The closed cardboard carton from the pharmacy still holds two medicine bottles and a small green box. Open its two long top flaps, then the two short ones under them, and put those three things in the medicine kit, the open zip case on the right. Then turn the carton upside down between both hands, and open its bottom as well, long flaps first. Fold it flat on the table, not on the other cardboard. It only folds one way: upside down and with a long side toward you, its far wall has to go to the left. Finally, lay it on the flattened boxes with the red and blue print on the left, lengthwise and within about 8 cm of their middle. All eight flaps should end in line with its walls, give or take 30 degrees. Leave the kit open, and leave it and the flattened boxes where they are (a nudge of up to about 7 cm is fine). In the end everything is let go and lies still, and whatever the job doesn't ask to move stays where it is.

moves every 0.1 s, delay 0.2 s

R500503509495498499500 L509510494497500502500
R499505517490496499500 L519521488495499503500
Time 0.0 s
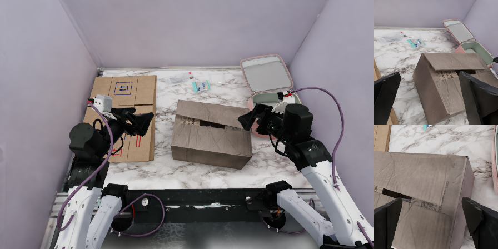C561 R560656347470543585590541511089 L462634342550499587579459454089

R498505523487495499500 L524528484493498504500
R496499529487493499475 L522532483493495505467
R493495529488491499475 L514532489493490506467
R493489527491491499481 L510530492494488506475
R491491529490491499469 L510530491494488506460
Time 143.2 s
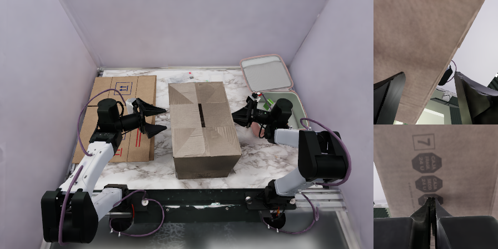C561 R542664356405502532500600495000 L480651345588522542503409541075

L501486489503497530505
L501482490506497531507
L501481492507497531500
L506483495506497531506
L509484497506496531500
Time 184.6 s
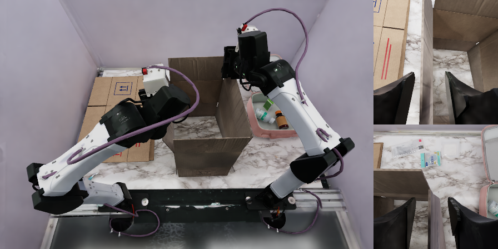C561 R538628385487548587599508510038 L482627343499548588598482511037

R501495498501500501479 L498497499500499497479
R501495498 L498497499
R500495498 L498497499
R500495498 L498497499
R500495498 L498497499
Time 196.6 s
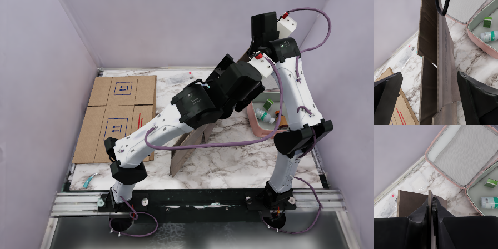C561 R568627404540548578578528444003 L534614353539536585578536449083

L501495500
L501496500
L501496499
L498510501498500500491
L494523504495498502491
L490537506493497504484
L487540508491496504490
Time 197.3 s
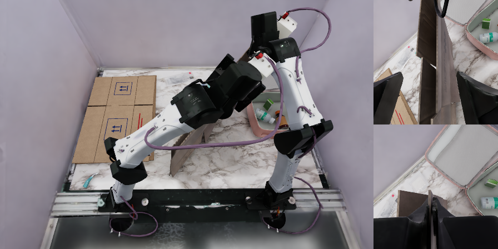C561 R568627404540548579578528444003 L535615354539536585578535449079

L494527501494497501462
L504512494497498498468
R500498499 L508499490499499497461
L507495490500499498482
L506496491500500499464
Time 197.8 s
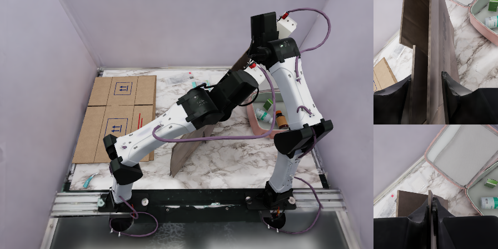C561 R569627404540548578578527444003 L533628356534545583578535449037

L506498492500501500464
R499504502 L506500493500502500464
R499505503 L506501493
R499505503 L506501493
R499504503499500499514 L506501493
R499504503499500499512 L505501494
R499504503499500500511 L505501495
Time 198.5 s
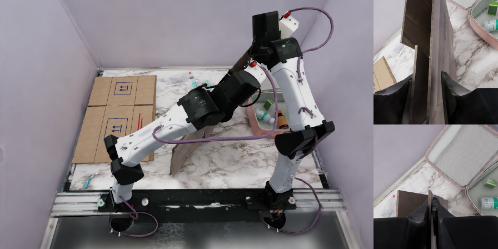C561 R569625403540547579578528444003 L533626355533543584580534451036

R499504503 L502501498
R499504503
R499503503
R503492502503501497500
R507480500507503495500
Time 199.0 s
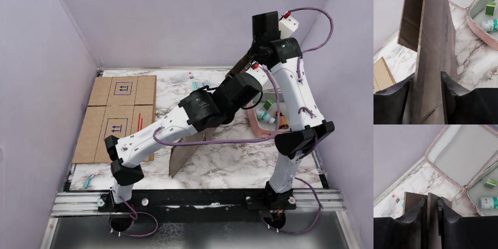C561 R569626403540547579578528444014 L534626354534543584580534450035

R512468498511504493500
R514458497514505491500
R513455495516504498500
R512454492517502505500
R522461483516501510519
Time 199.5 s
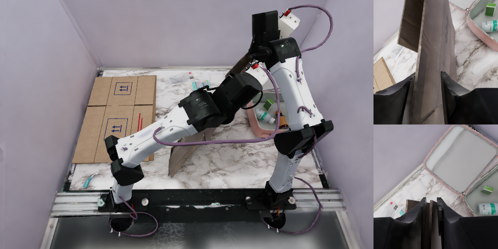C561 R571624405544543579577526442014 L534626354534543584580534451035

R531467477515500512519 L500502500
R535474475514499512514 L499502500
R523476481513498510500 L499502500500500502466
R513480487511497509520 L498501501500499502468
R508488490508496508520 L496501503500498501469
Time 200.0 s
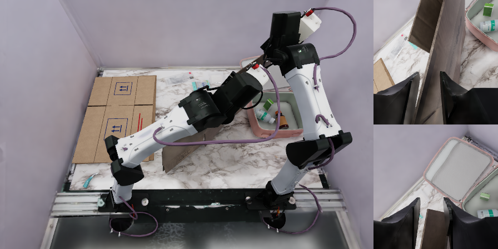C561 R582616400546535581572538442033 L535626353536543583579533449032

R510496490505496507515 L496501504500497501469
R513496487504497506500 L496500504
R510491486505497505500 L496500504
R506488487506497505500 L496500504
R504490487505497504500 L496500503
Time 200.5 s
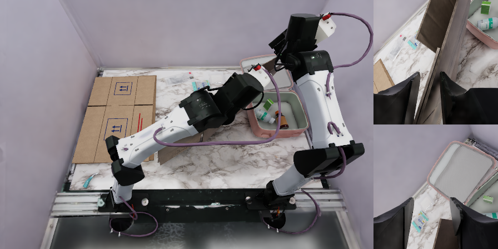C561 R588615398543533584570546445053 L536626353536544582578534447032

R505493488505497504500 L497500502
R506494488504497504500 L498500501
R505494489504498503500
R502492490504498502500
R499493491503498502500
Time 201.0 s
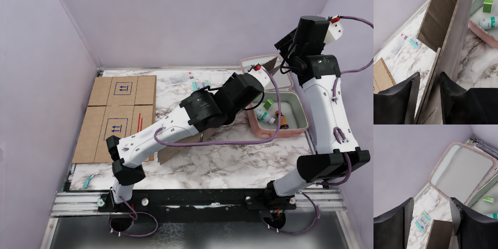C561 R591614396542532585568551447053 L535627353535544583578535448032

R498494492502498502500
R498494492502498502500
R498494492502498501500
R499494492502498501500
R499495492
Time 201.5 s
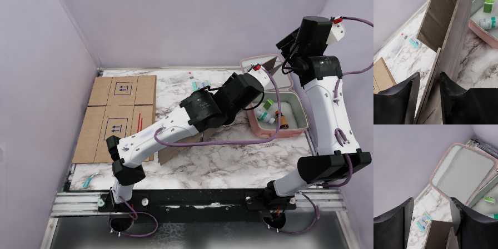C561 R591613396541532586568552448053 L535627353534544583579535449031

R500496494
R500498498
hold
R500504502
R500504502
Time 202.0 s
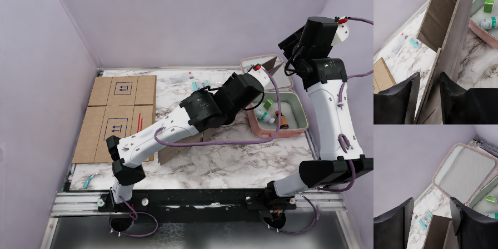C561 R591611393539530587568554451053 L535627353534544583579535449031

R500503502
R500501502
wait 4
L501499499500507499514
L502499499500514499500
L503499497500521499500
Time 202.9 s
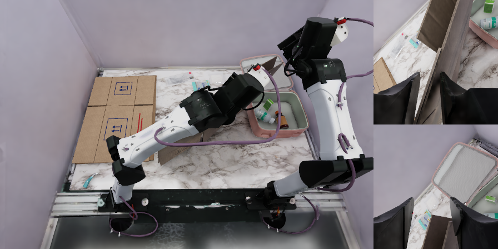C561 R591612393539530587568554450053 L535627353534544583579535449031

L502491495500525498490
L503485494501526496477
R500498500 L506485491501526496479
R500497499 L500500500500500500490
R500497499 L500500500500500500500
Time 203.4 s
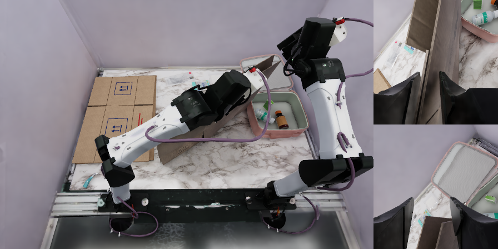C561 R591613394539531587568553450053 L535629354548545575568535436027

R501497499
R501497499 L500502499
R501497499 L500501498
R500497499 L500501498
R500498499 L500501498
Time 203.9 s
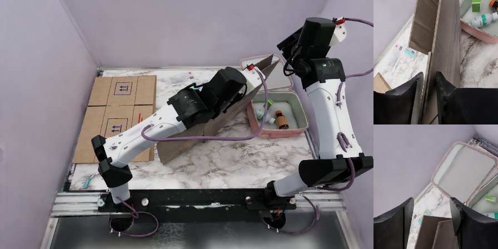C561 R591613394539531587568553450053 L534628355549544575568535435022

L500501498
L500501498
L500501498
L499500496495505498500
L499499495492509495500
L498498493489512493500
L497495492487514491500
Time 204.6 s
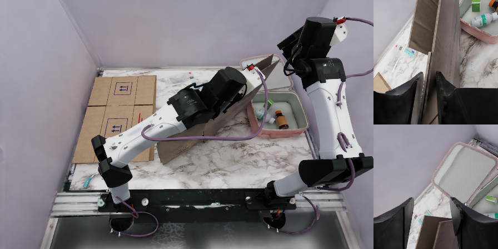C561 R591612394539531587568554450053 L534628355550545574567534434022

L497495491489511493478
L499495489492509495478
L500496488495507497486
L499495490497505498500
L499495491497504498500
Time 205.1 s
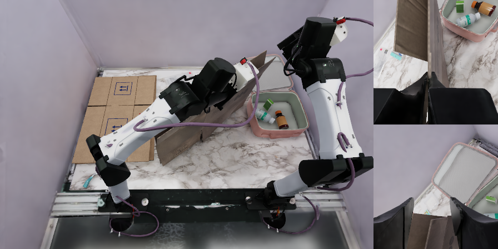C561 R591612394539531587568554450053 L534628355559548564562523425004

L498495492497503498500
L498495492498503498497
L498495493
L498496495
L498497498
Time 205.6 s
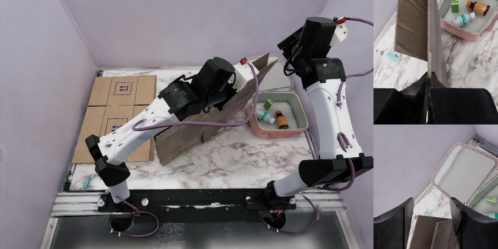C561 R591612394539530587568554450053 L534628354562549561560520423004

L499498501
L500498503
L500498504
L500498503
L500498503
L500498503
L501498503
L501498503
L501498502
L501499502
L501499502
L500498502
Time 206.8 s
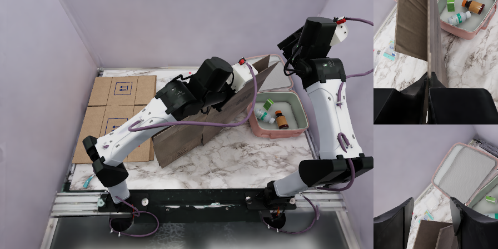C561 R591612394539530587568554450053 L534628352563550559559519422004

L500498501
L500498501
L500498500
L500498501
L501498500
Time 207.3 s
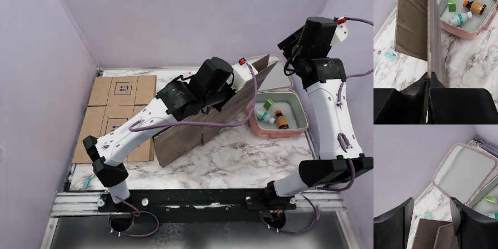C561 R591612394539530587568554450053 L534628353563549560560519422004

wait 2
L488491504504499503496
L477484507508499506496
L465477511511498509496
L455471513513496510496
L451468514514495511496
L461475510511496510496
L462479511510496511496
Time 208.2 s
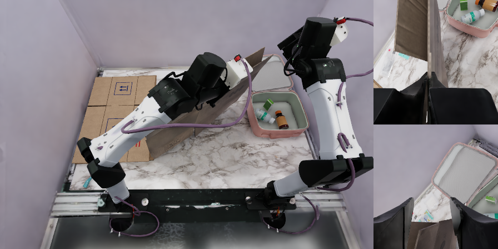C561 R591612394539530587568554450053 L526622356559547566560530426004

L462483513510495512496
L457484516510493514496
L463486513508494512496
L462483514508492511496
L461483515508491511496
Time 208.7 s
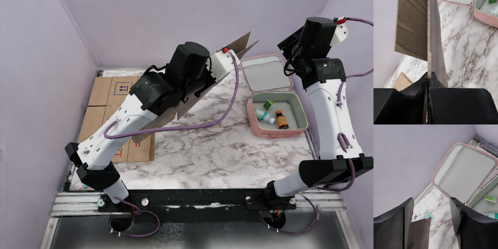C561 R591612394539530587568554450053 L513614361550542575560545434004

L456483519509489512496
L463487515507491511496
L461488516506489511496
L460488517506488511496
L459489519506487512496
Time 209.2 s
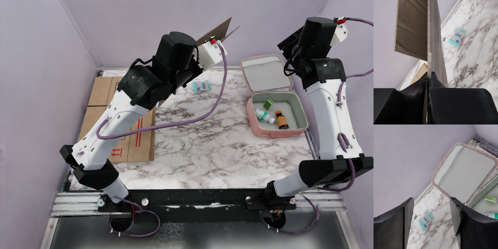C561 R591612394539530587568554450053 L501608368538538584562557446004

L454493524506484513496
L453496525505482514496
L459498522504484513496
L459500523504482513496
L460502525504481514496
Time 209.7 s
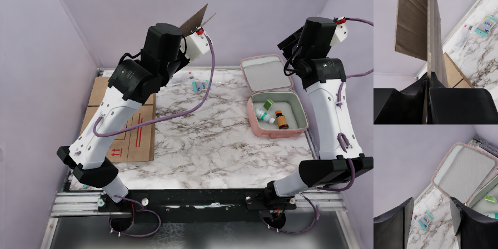C561 R591612394539530587568554450053 L486604375519534592563567461004

L466504524504483512496
L464509526503482514496
L463516528501481515496
L468518525500484514496
L465518525500483515496
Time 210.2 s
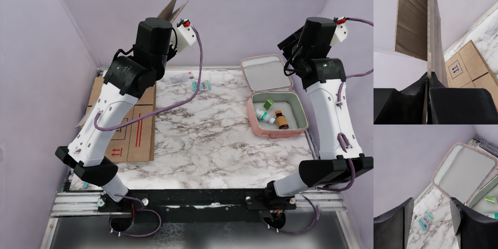C561 R591612394539530587568554450053 L471602382497528596562576479004

L467519523499483515496
L468518521499484515496
L477515516499488512496
L481516515498490512496
L484516513497491511496
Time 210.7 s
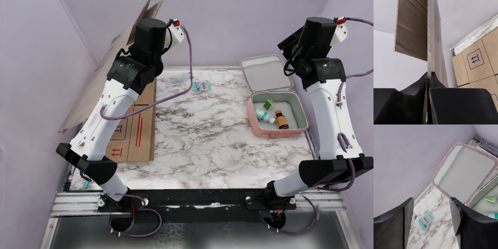C561 R591612394539530587568554450053 L458605388476524594555583493004

L483515512497492510496
L483516511497492510496
L486516510496493509496
L488515508496494509496
L489512507496494508496
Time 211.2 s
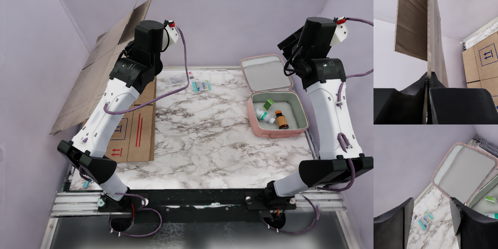C561 R591612394539530587568554450053 L452606391467520592550586499004

L489514508496494508496
L488514507495494508496
L491515507495495507496
L494515506494496507496
L496515505494497506496
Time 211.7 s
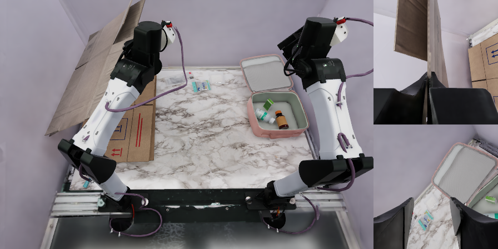C561 R591612394539530587568554450053 L448607392461518590547588503004

L497515505494497506496
L497516505494497506496
L497516504494497506496
L498515504494498506496
L498513503494498505496
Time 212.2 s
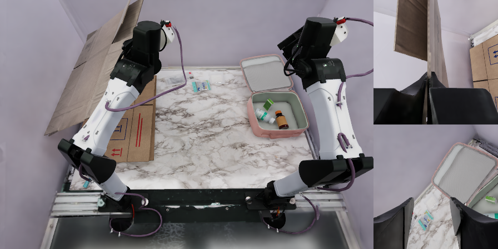C561 R591612394539530587568554450053 L448607393460517590546589503004

L498508502496498504496
L497504499497498503496
L496500496498498502496
L496499495
L496499496
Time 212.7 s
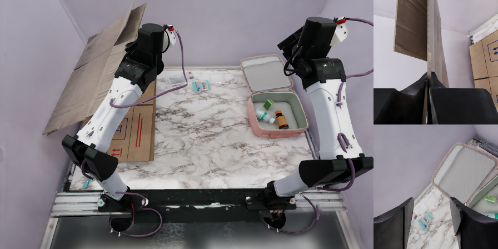C561 R591612394539530587568554450053 L448611395460520589542591499004

L497498496
L498497497
L499496498
L499496499
L500495499
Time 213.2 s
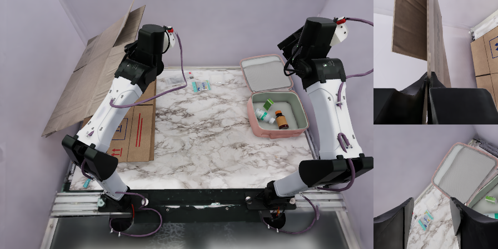C561 R591612394539530587568554450053 L447612394457521588540591498004

L501495500
L501495500
L501496500
L501498501
L502499501
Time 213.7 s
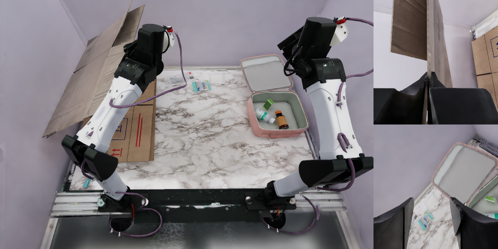C561 R591612394539530587568554450053 L447611393457520588540591499004

L502499501
L502514501501500502496
L503529501501499505496
L504543500501498508496
L505532501502500506496
L506526502505500506496
L508522501507501505496
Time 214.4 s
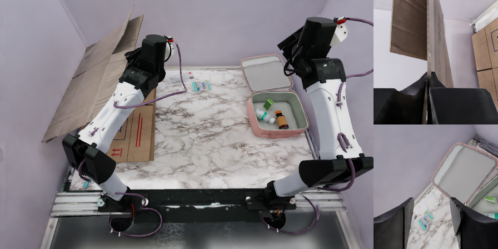C561 R591612394539530587568554450053 L445622393452521585534594496004

L508531500506501507496
L508523500505501505496
L509525501505502505496
L510526502506502505496
L511540502504502507496
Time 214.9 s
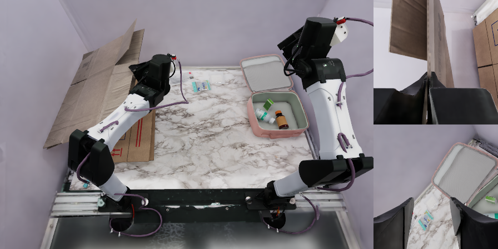C561 R591612394539530587568554450053 L445634393448515584525597498004

L510532502502502506496
L512534504502503505496
L513539505502504505496
L514550504501504507496
L513543505499505506496
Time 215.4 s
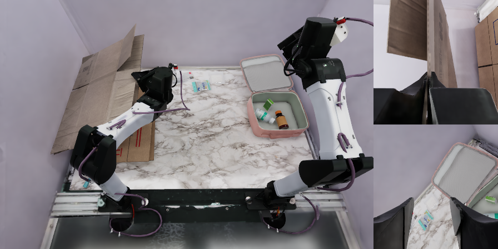C561 R591612394539530587568554450053 L445643392445508583518598502004

L513543505500505506496
L513540504501505505496
L513547502502505506496
L513541502500506505496
L513542502499506505496
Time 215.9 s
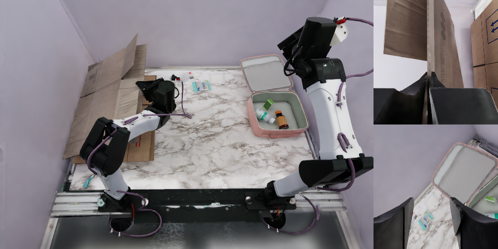C561 R591612394539530587568554450053 L447658393443505582511599502004

L513538501501506504496
L514542501501506505496
L515554500499506505496
L516555500499506504496
L513542500501506501496
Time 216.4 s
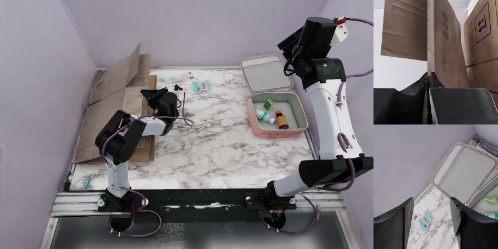C561 R591612394539530587568554450053 L449672393443502582504600500004

L513538499503506498496
L512534499503506497496
L512535499503506496496
L511529500502506496496
L511525500502505496496
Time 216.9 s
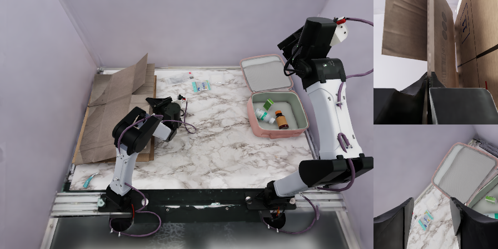C561 R591612394539530587568554450053 L452686393443501582499600498004

L510521501503505495496
L510521501503505495496
L510522501503505495496
L510521501503505495496
L510519501503505495496
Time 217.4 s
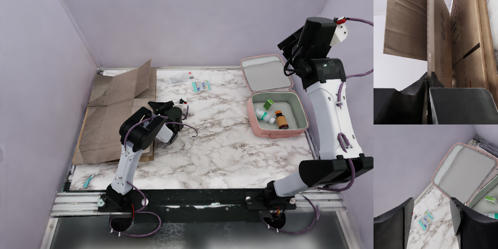C561 R591612394539530587568554450053 L453693393444501583498600498004

L510519501503505495496
L510520501503506495496
L510518501502506495496
L509516501502506496496
L509513502502506496496
